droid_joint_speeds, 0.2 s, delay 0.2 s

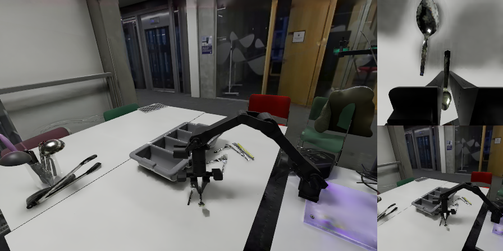R joints 25 132 103 -62 -12 79, 376 218 42, -12 18 -98, -81 -58 -1, 6. Camera 75 676 593, 55 -73 -40, -82 -58 -5

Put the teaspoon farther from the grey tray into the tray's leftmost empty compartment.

[-0.01, -0.42, 0.13, 0.13, 0.33, -0.92, 1.00]
